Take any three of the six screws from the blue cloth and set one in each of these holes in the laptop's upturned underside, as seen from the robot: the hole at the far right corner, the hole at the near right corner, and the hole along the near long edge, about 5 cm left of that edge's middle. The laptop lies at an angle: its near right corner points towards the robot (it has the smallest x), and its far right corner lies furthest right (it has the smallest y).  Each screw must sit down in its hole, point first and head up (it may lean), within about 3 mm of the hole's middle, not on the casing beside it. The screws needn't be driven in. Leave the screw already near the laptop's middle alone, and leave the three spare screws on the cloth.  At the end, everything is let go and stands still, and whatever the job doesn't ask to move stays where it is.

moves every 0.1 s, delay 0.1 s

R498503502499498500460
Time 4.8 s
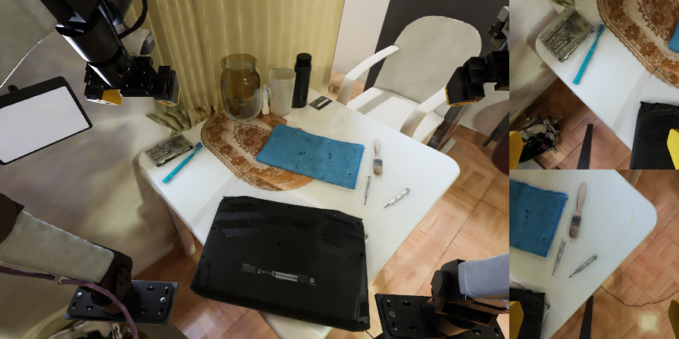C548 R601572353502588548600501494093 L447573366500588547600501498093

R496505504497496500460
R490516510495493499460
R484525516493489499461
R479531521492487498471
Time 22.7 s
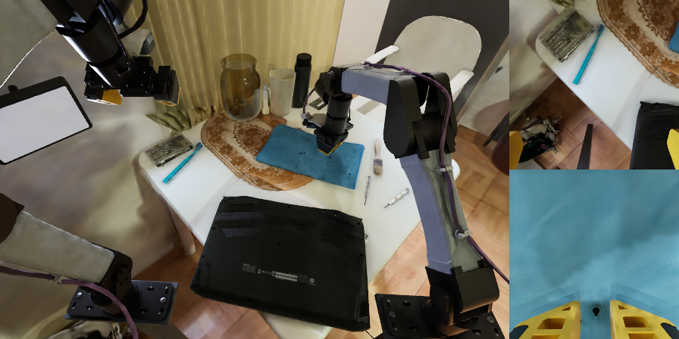C548 R557646399498600498575503566015 L448573366500588547600501498093

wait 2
R501501500
hold
R501501500
R502501500
R502501500
hold
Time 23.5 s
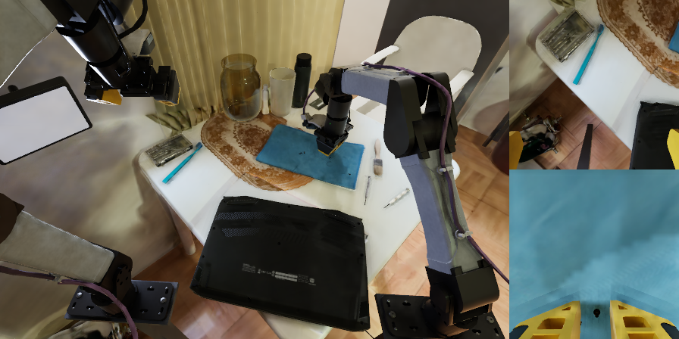C548 R557647399498600498575503566015 L448573366500588547600501498093

R501501501
hold
hold
R501502500
R500502500
R500502500
R500502500
R500503500
R500503500
R500503500
R500503499
R500503499
R500500500
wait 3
R500500500500500500495
R500500500500500500495
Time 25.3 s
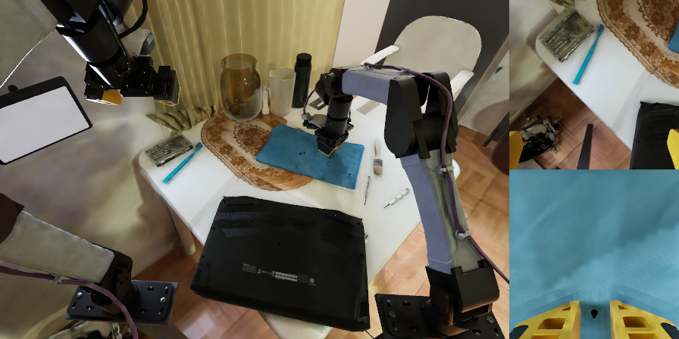C548 R557647400497600498575503566014 L448573366500588547600501498093

R500500500500500500495
R500500500500500500495
R500500500500500500495
hold
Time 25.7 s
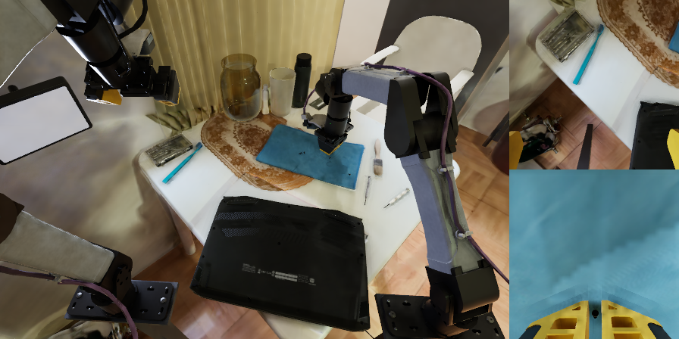C548 R557647400497600498575503566003 L448573366500588547600501498093

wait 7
R500496500
R500491500
R500484500
R500476500
R500470497500500499500
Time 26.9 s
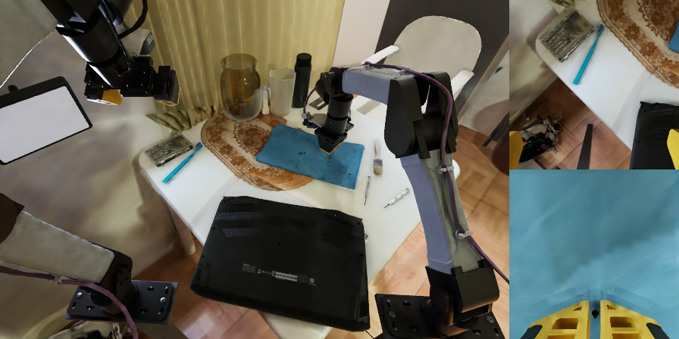C548 R557646400497600498575503566003 L448573366500588547600501498093

R501468493499500497500
R502469477498500494500
R501466466499500491500
R502470466499500491500
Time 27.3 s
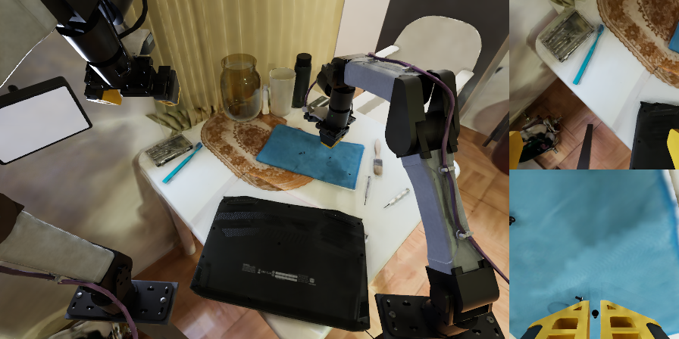C548 R558639398498600498575503566003 L448573366500588547600501498093

R498475463502500490500
R498484459503500489500
R500489453503501488500
R499489474505501491500
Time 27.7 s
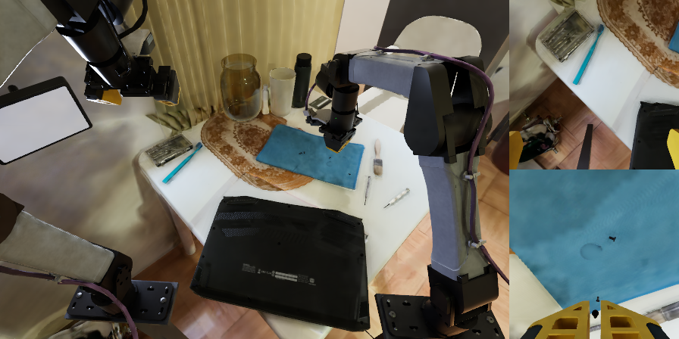C548 R558633387504600497574499568003 L448573366500588547600501498093

R498488479509501492500
R500491475511502492500
R501492461510501491500
R498490475510501493500
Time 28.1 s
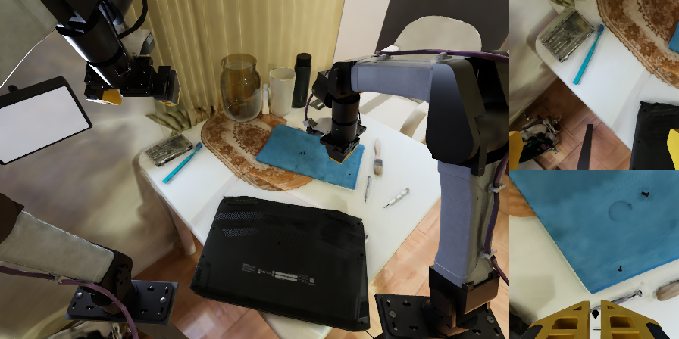C548 R558630373512599499572491569003 L448573366500588547600501498093

R497489480512501495500
R499493476513502495500
R501496464512501493500
R499494475510501495500
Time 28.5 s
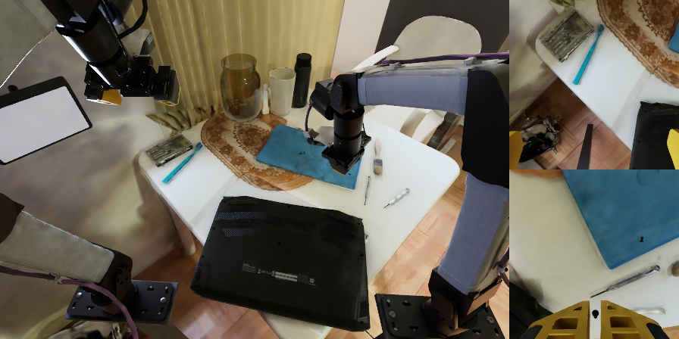C548 R557628362516598507571484569003 L448573366500588547600501498093

R498493479512502496500
R500496475513502497500
R502497463514501496500
R500495475512501497500
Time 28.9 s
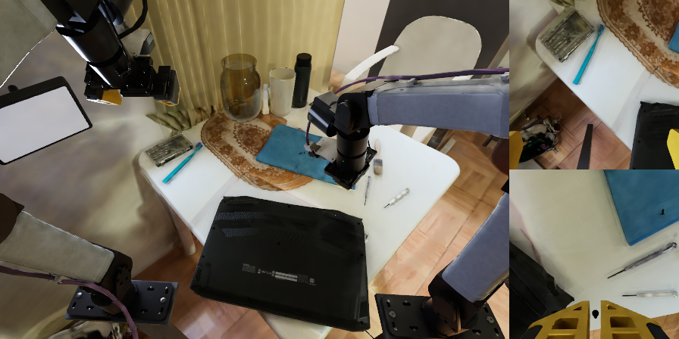C548 R557627351518597515569477569003 L448573366500588547600501498093

R499494478513502499500
R500497475514503499500
R502499464514502499500
R501497475512502500500
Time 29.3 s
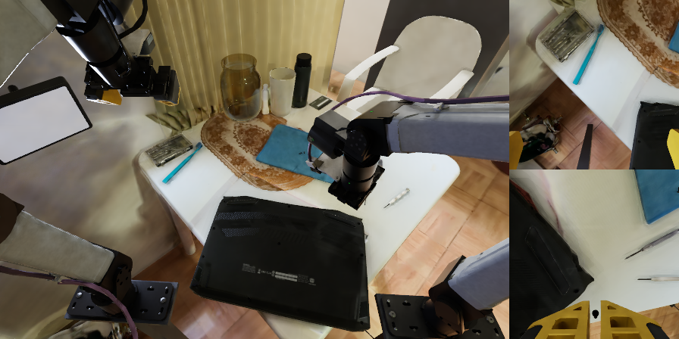C548 R556626340517596524567471568003 L448573366500588547600501498093

R501496478513503501500
R502499473513503502500
R502501463514501502500
R503498475512502502500
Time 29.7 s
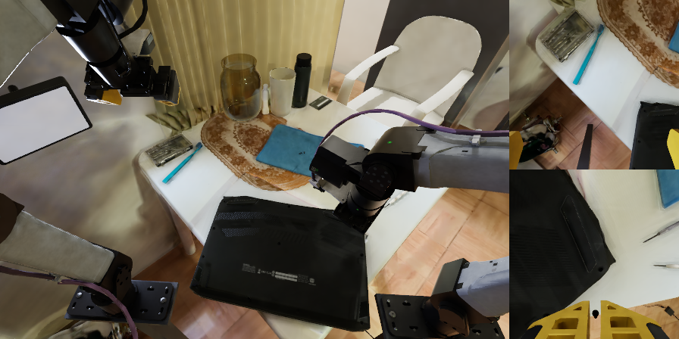C548 R554626329513593533566467568003 L448573366500588547600501498093

R505498476512504503500
R507500472512504503500
R508502462513502504500
R510500475510504503500
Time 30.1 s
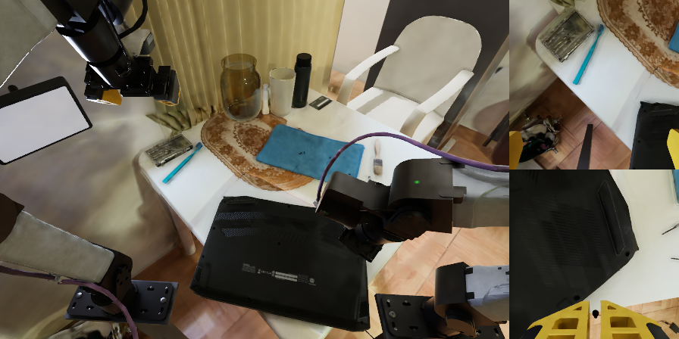C548 R552626317504591542565466568003 L448573366500588547600501498093

R511500477511506504500
R511502474512506506500
R509503464513502508500
R511501480511506507500
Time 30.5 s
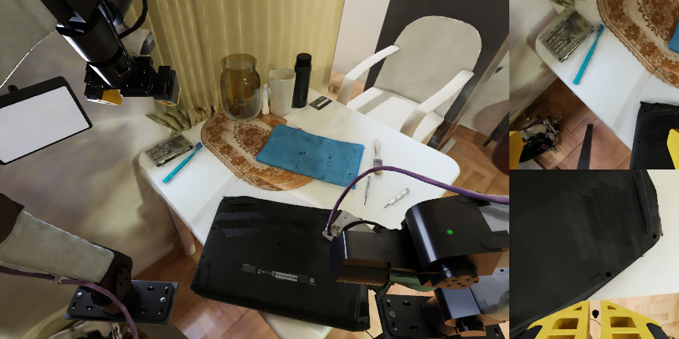C548 R552627305495588547563467570003 L448573366500588547600501498093

R511500483511508509500
R510501481511507512500
R508503473512501513500
R509501488511505510500
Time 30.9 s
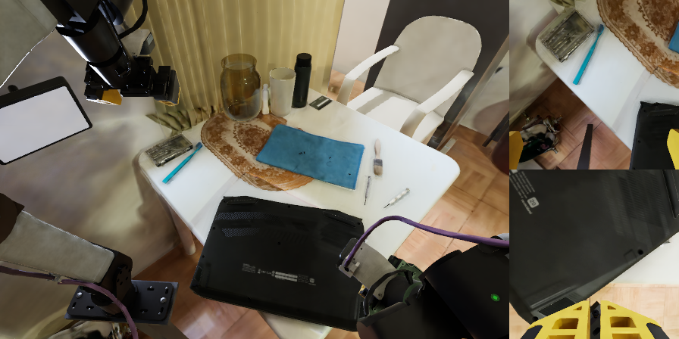C548 R552628293483586549564472572003 L448573366500588547600501498093

R508499504510509506500
R507496514509509504500
R506495514509505502500
R506495514509503500500
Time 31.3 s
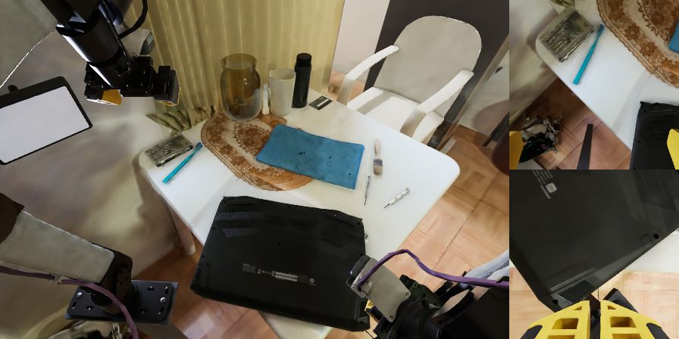C548 R552630288480584551568475568003 L448573366500588547600501498093

R506496513509502499500
R505497512508501499500
R503498508506500499500
R502498505503499499500
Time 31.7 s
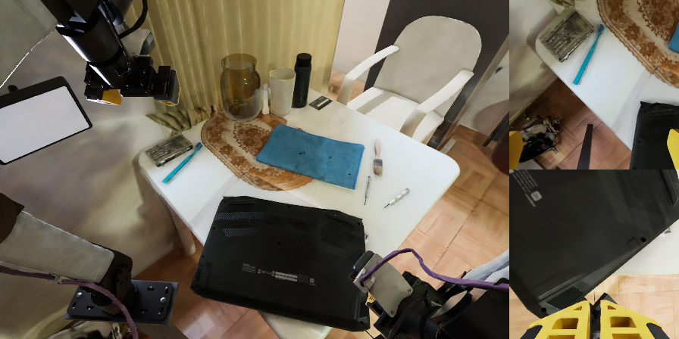C548 R553629291481581555570472565003 L448573366500588547600501498093

R500499502
hold
hold
hold
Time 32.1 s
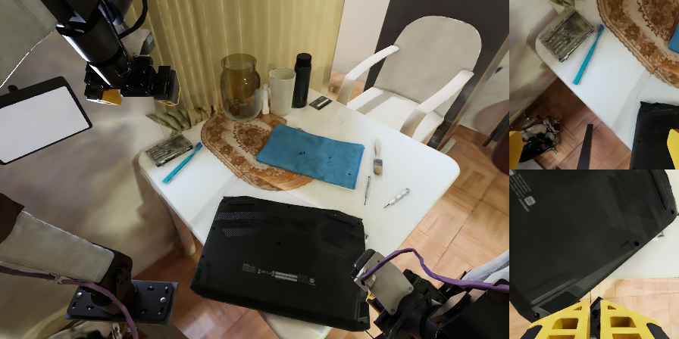C548 R554629292481579558570470564003 L448573366500588547600501498093

R499500496500498501500
R499499492501497503500
R499499493501498502500
R500500496
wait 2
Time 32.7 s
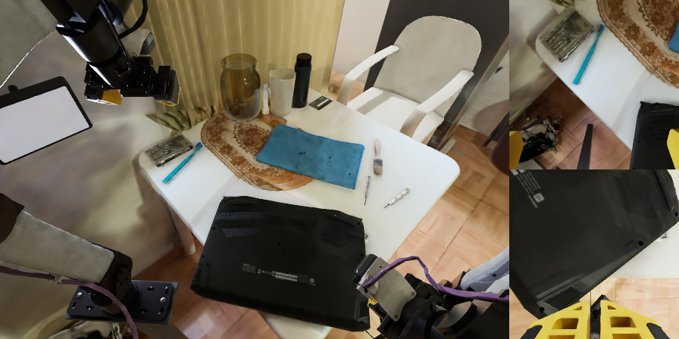C548 R554629290479579558568469566003 L448573366500588547600501498093

hold
hold
R495500496500500503500
R491500493500499504500
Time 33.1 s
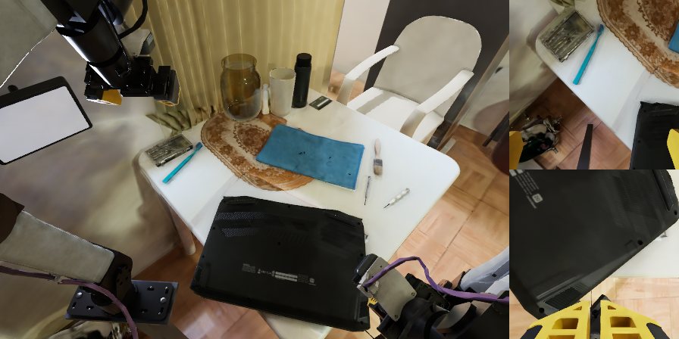C548 R554629290479578558569470566003 L448573366500588547600501498093

R488505486500497507500
R486508479499496511500
R487508480498497511500
R492510482497499511500
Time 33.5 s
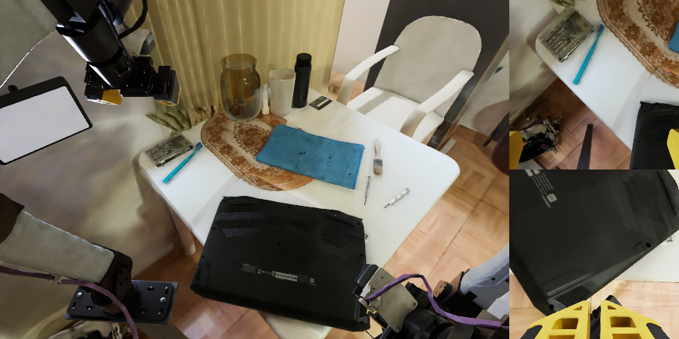C548 R552630287474576560566469568003 L448573366500588547600501498093

R497511484496500510500
R499512484497500509500
R499511485496501508500
R499509488496502507500
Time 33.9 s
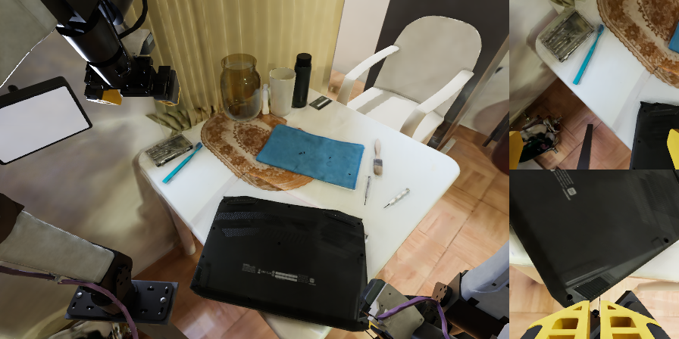C548 R552632283467573559566473570003 L448573366500588547600501498093

R499508489496501507500
R500508490497501506500
R501509490497501505500
R501508490497501505500
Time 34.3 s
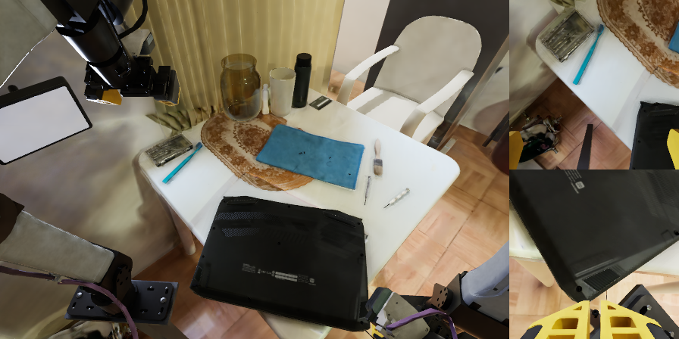C548 R553634281463572559567477571003 L448573366500588547600501498093

R500507493497501504500
R500505495497501503500
R499504497497501502500
R499504497
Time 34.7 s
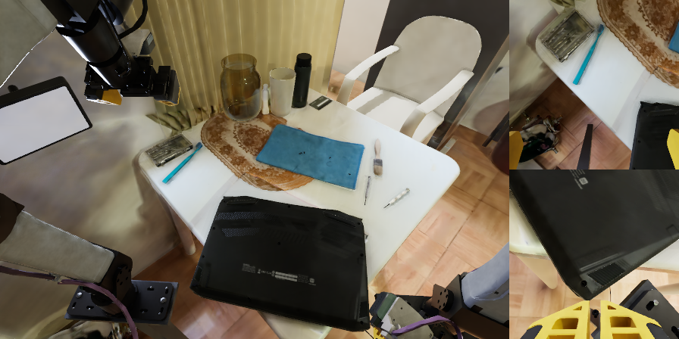C548 R553635280461571558568479571003 L448573366500588547600501498093

R499504497
R499503497
R499502497
R499502497
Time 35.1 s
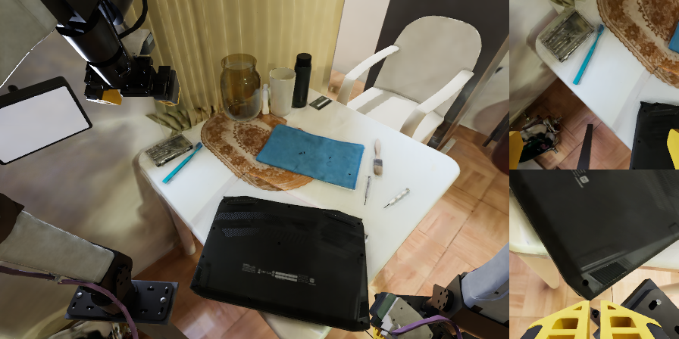C548 R553635279460571558568480571003 L448573366500588547600501498093

R500501498
hold
hold
hold
